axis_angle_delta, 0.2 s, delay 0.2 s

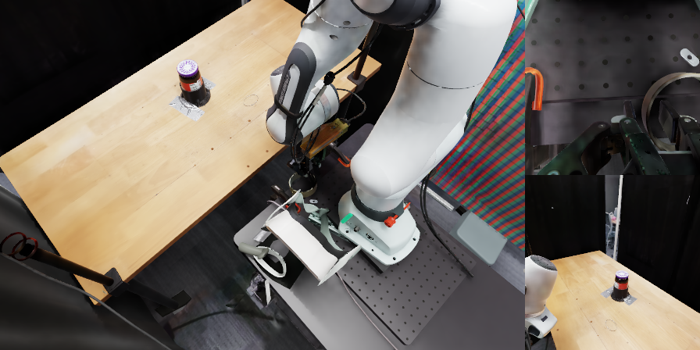R 177 21 17, -46 1 -89, 0 100 1, 30. Camera -88 427 913, 36 -29 -89, -64 -77 -1

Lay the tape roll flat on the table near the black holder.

position: 0.0 0.0 -0.4; rotation: -0.24 0.91 0.35 0.5; gripper: 3.0
